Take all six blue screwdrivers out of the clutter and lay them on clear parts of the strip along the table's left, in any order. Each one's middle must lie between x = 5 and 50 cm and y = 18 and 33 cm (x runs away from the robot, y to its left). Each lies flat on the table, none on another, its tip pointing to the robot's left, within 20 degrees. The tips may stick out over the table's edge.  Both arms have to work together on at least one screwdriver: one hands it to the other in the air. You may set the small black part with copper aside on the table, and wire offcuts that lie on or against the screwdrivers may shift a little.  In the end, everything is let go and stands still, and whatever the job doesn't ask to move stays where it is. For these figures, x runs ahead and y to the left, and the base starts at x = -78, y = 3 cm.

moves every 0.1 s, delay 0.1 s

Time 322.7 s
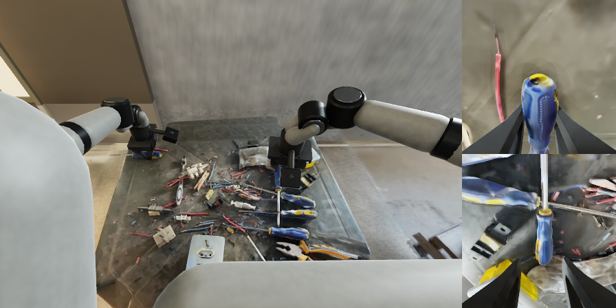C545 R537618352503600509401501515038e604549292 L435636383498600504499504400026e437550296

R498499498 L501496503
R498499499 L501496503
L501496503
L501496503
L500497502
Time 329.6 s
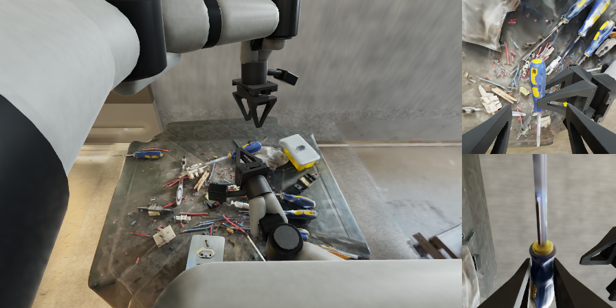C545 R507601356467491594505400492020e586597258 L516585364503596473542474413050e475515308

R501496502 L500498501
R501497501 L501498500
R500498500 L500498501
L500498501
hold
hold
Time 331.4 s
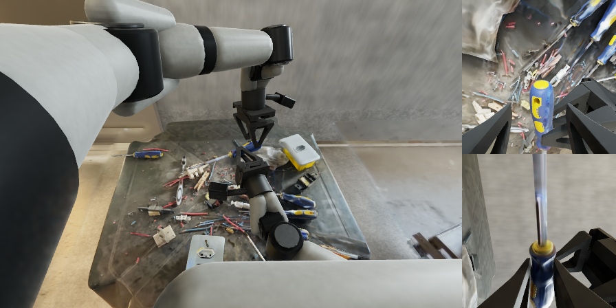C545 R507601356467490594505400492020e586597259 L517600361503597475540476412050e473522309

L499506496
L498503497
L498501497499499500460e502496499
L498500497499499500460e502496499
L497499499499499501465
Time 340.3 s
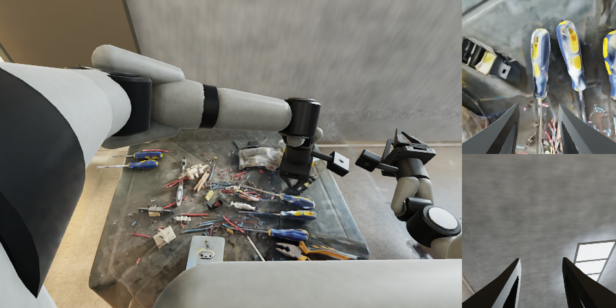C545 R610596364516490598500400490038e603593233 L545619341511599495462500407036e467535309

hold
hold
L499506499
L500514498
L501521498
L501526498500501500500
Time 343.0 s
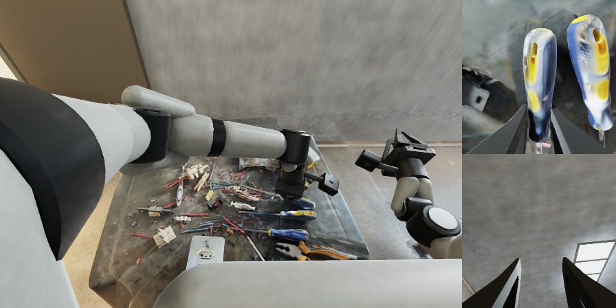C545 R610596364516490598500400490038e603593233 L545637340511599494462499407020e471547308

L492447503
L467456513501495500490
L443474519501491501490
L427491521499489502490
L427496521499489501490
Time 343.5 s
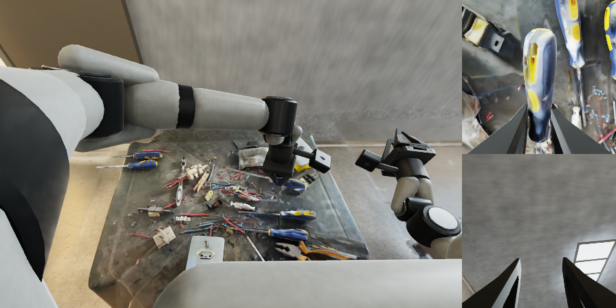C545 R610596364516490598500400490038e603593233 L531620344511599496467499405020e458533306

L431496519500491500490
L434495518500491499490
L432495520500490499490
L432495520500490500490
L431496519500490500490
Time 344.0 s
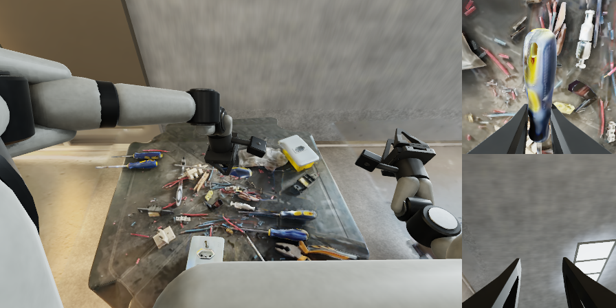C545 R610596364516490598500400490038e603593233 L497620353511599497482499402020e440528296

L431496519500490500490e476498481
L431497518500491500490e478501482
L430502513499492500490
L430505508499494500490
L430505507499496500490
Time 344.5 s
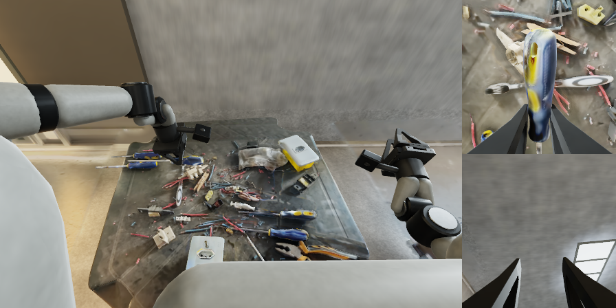C545 R610596364516490598500400490038e603593233 L463620362512599499496499400020e430528287

L431506504
L431509501
L451521498
L469531498
L492530498
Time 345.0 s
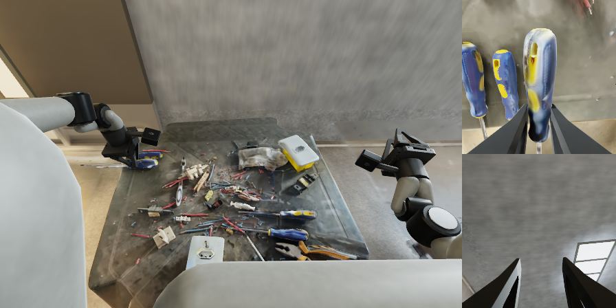C545 R610596364516490598500400490038e603593233 L430627363510599499501499400020e426532284

L507522501
L508513503
L504506506
L501502504
L500498503
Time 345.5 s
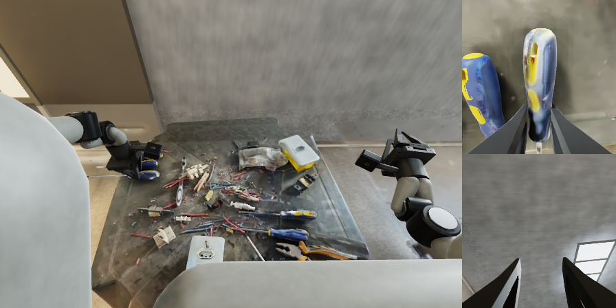C545 R610596364516490598500400490038e603593233 L430637362511599498499498400020e428539287

L503497503
L503497503
L503497503
L503497503
L502497502
L501497501
L500498501
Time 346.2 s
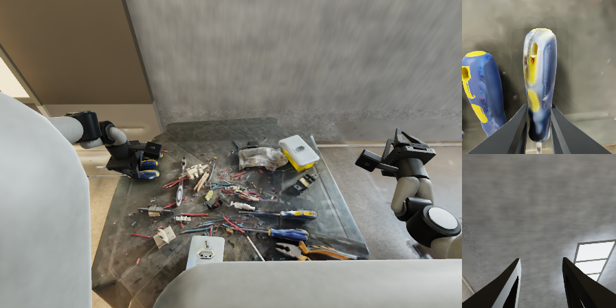C545 R610596364516490598500400490038e603593233 L430637363511599498499498400020e428539287

L499498501
L500498500
hold
hold
L500499500500499500514
L500499500500499500510
L500499500500500500509
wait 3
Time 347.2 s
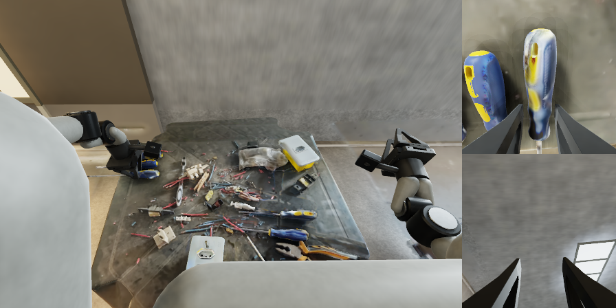C545 R610596364516490598500400490038e603593233 L430637363511599499499499400029e428539287

L500489500
L500480500
L499464500
L496453501
L514455494501499501509
L533461487500499501509
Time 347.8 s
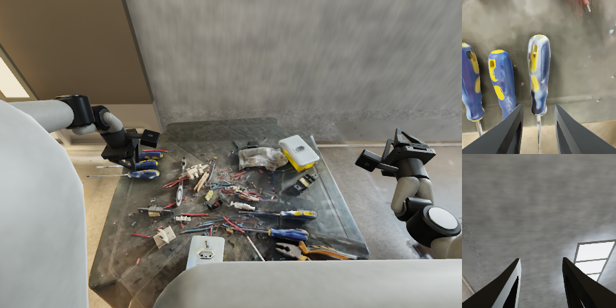C545 R610596364516490598500400490038e603593233 L431627363512599499499499400029e426532284

L553477481500501499505
L560489480
L563496477
L563497478
L566497480499501500500
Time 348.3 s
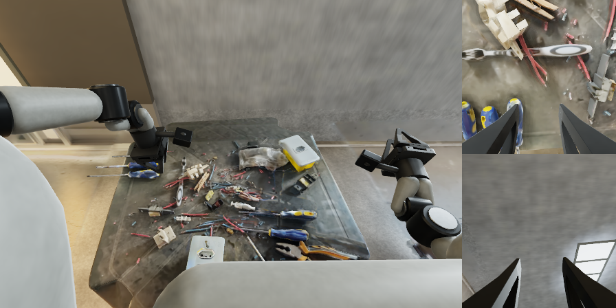C545 R610596364516490598500400490038e603593233 L459617353511599499500499400036e426523281

L568497481e511510517
L568500479498501499500e513515521
L568503478497502499500
L568503478497502499500
L569502478
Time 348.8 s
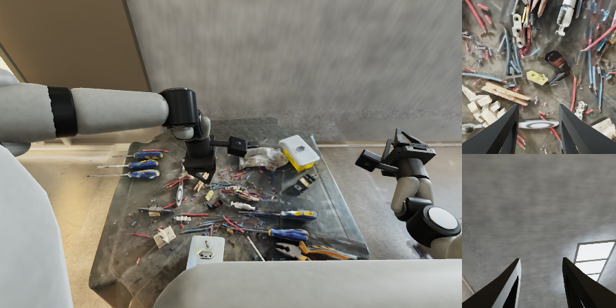C545 R610596364516490598500400490038e603593233 L491617344510599497500497400036e433528290

L572502476497502499500
L571502476497502499500
L572500477498502499500
L569501477498501499500
L560501480497501499500
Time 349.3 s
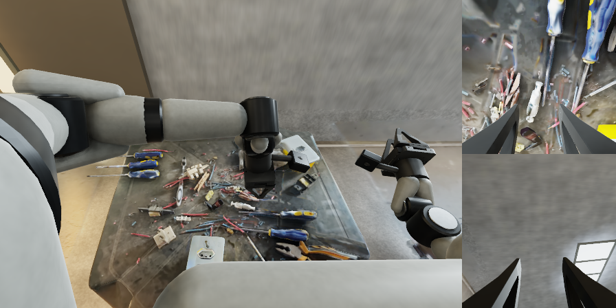C545 R610596364516490598500400490038e603593233 L524619334510599494498494400036e450539303

L551501482497501499500
L534500489
L522499492
L510498496
L503499499
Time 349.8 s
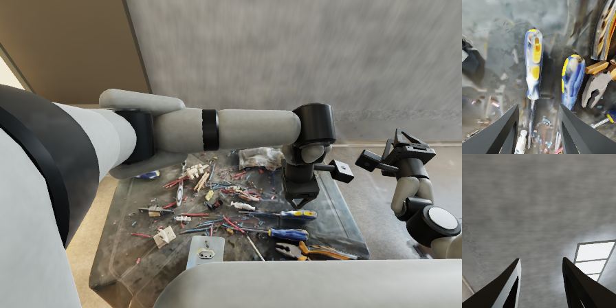C545 R610596364516490598500400490038e603593233 L543620328511599491497492400036e465548308

hold
hold
L500506500
L500513500
L500521500500501499500
L501526500
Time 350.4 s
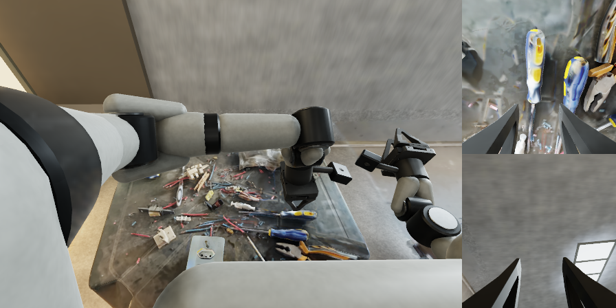C545 R610596364516490598500400490038e603593233 L543623328511599491498491400036e466550308

L500523500
L500518500e504502500
L502515500e505500500
L501515499
L502511500
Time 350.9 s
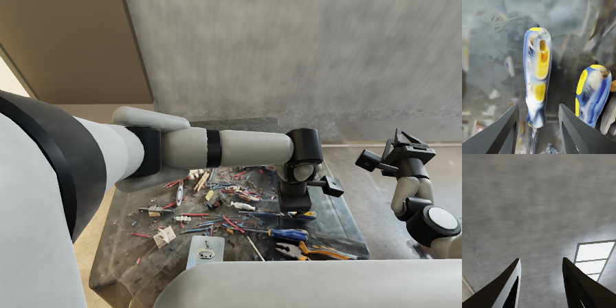C545 R610596364516490598500400490038e603593233 L543634328511599491497491400036e467554307

L502511498
L501506499
hold
L501499500501501500464
L501499501501501500464
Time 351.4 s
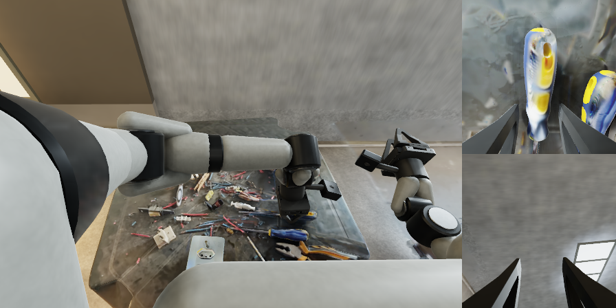C545 R610596364516490598500400490038e603593233 L543637328511599490497491400036e468555306

L501500501501501500478
L501499500500501500482
L500499500500500500482
L500499500500500500482
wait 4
L500491500
L500482500
L498465500
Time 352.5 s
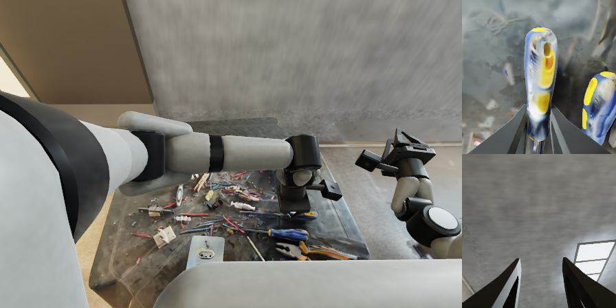C545 R610596364516490598500400490038e603593233 L543637328511599491496492400019e467554306

L495453502
L472458511
L451470516
L435487521500497502490
L432495522500497502490
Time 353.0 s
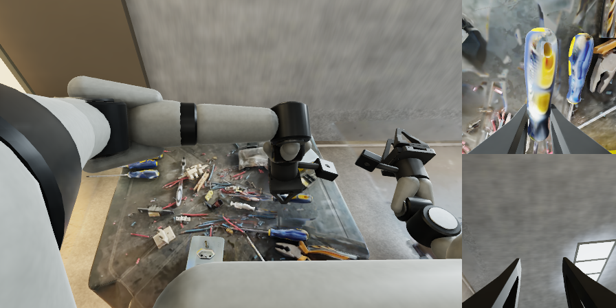C545 R610596364516490598500400490038e603593233 L532620332512599491495492400019e457541305

L434498518e460468478
L434496520
L434494523
L433495523
L433497520
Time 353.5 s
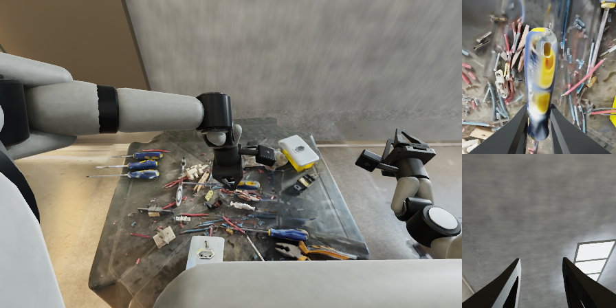C545 R610596364516490598500400490038e603593233 L501620340512599491495491400019e439528295

L434497520500497501490
L434497520
L434497519
L434498517
L435499515
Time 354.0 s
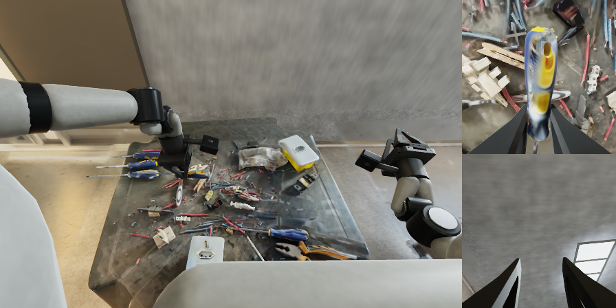C545 R610596364516490598500400490038e603593233 L469620350511599491497492400019e429523285

L435505508e485506486
L435507504e486508487
L435511499
L435513497
L457521499
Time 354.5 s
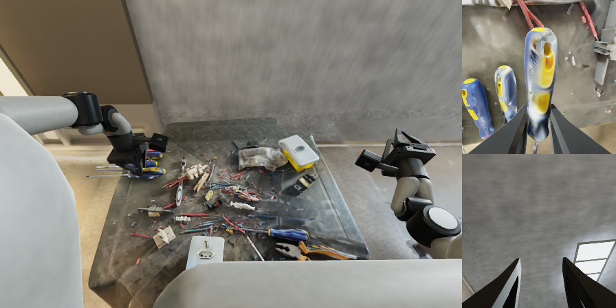C545 R610596364516490598500400490038e603593233 L440623353512599492497492400019e424526280

L479530499
L498528499
L508521501
L505511503
L500506505
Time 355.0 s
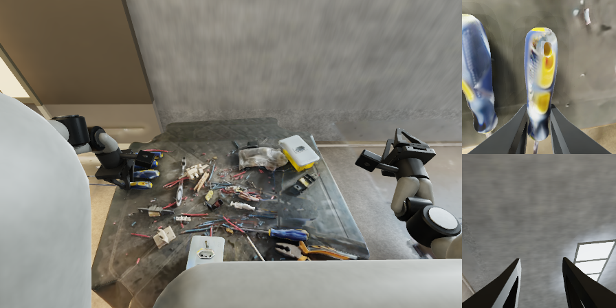C545 R610596364516490598500400490038e603593233 L428636351511599490498490401019e424534282

L499502504
L501499503
L503498503
L502497503
L502497503
L502497503
L501497503
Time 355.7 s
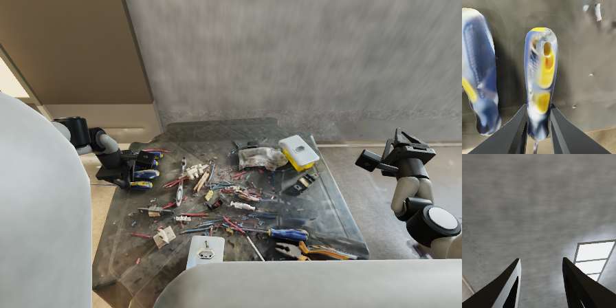C545 R610596364516490598500400490038e603593233 L427637352511599491498491400019e425535282

L500498502
hold
hold
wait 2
L500499500500499500514
L500499500500499500510
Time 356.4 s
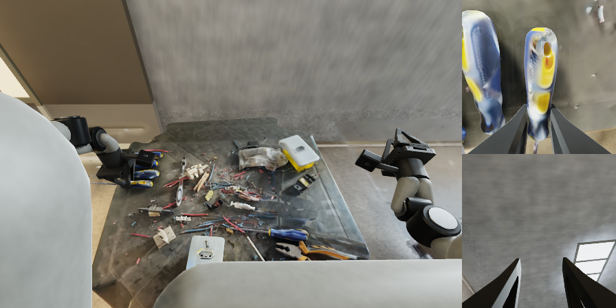C545 R610596364516490598500400490038e603593233 L427637353511599491498491400020e425535282

L500499500500500500509
hold
hold
hold
L500490499
L500481499
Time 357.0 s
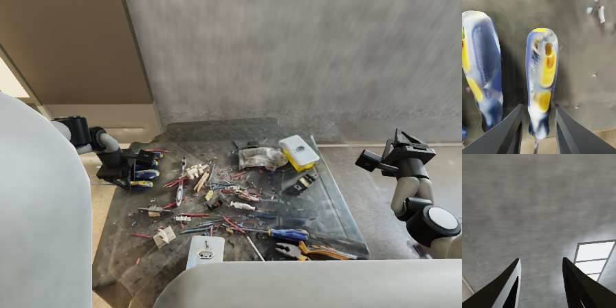C545 R610596364516490598500400490038e603593233 L428637353511599492498492400028e424534282

L499466500
L495455500
L511455495500499500506
L528460488500499500506
L547476482
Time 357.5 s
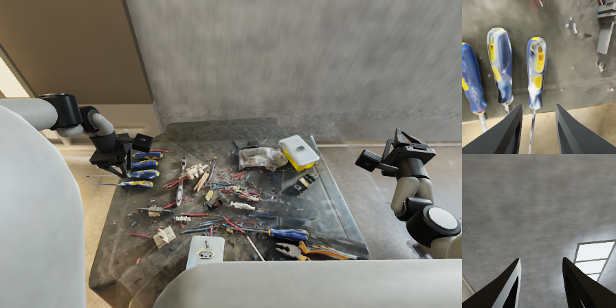C545 R610596364516490598500400490038e603593233 L430622353511599492499492400030e423526278

L557488480
L560495479
L561497478
L563498478
L563497479500502500500e506506512
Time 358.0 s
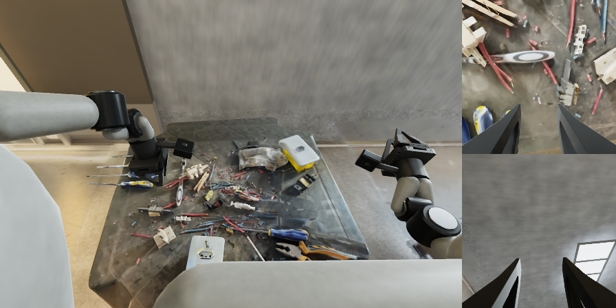C545 R610596364516490598500400490038e603593233 L458618343511599491500491400033e424520276

L562499477499503500500e508511516
L563502476499503499500
L563503475499503499500
L564503472498503499500
L564503472498503500500
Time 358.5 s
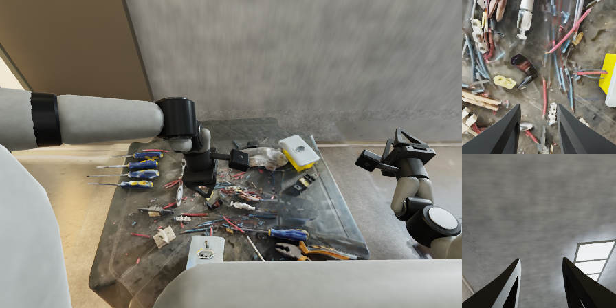C545 R610596364516490598500400490038e603593233 L489617334511599492497492400033e429525285

L564502473498503500500
L566502473498504499500
L565501474499504498500
L555501476498503499500
L546501479
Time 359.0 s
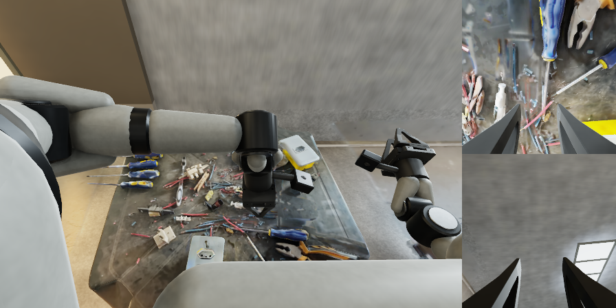C545 R610596364516490598500400490038e603593233 L523619320510599490491490401033e446540300

L529501488
L518500490
L507499495
Le502494501
Le500493501
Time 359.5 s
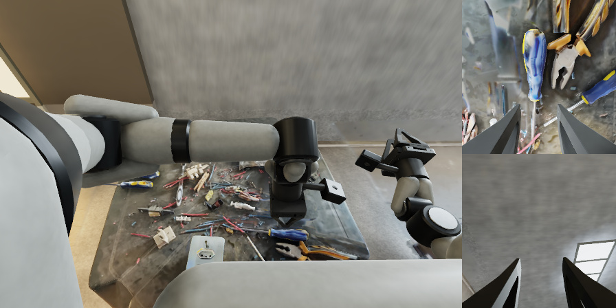C545 R610596364516490598500400490038e603593233 L535620315510599488491489401033e455548304

L499499502
hold
hold
L499507499500501500500
L499514500
L498521501500501500500
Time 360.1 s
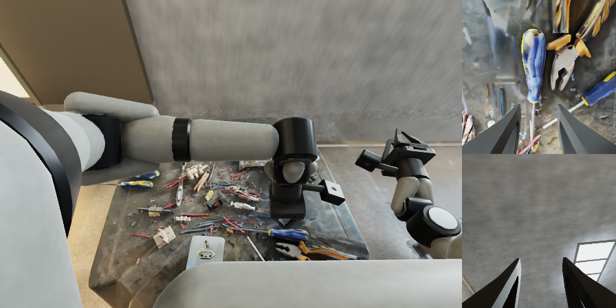C545 R610596364516490598500400490038e603593233 L534621316510599488490489401033e456547305

L499524501
L499522500e503502500
L500518500e504500500
L501515500
L501514500
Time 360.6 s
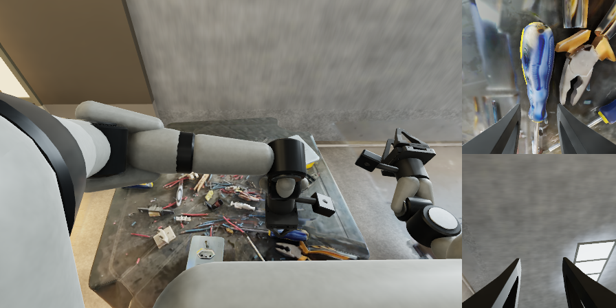C545 R610596364516490598500400490038e603593233 L533632316510599488490489401033e457550304

L501513499
L500512499
L501505501
hold
L501499500501501500467
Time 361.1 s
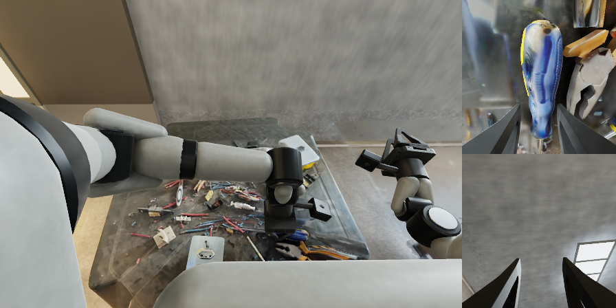C545 R610596364516490598500400490038e603593233 L533637316510599488490489401033e458552304

L501499500501501500467
L501499501501501500480
L500499501500500500480
L500500500500500500480
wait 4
L499494501500500495490
L499488500499500491490
